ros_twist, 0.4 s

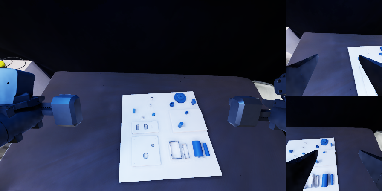R 350 -253 269, 74 0 -67, -1 -100 -1, 86. L 347 248 283, 77 -1 -64, -1 -100 0, 86. Camera 186 22 548, 55 2 -84, 1 -100 -1

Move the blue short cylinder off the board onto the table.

right_twist: {linear: {x: 0.000, y: 0.000, z: 0.000}, angular: {x: 0.00, y: 0.00, z: 0.00}}
right_gripper: {position: 0.086}
left_twist: {linear: {x: 0.050, y: -0.052, z: -0.037}, angular: {x: 0.00, y: 0.12, z: -0.13}}
left_gripper: {position: 0.086}
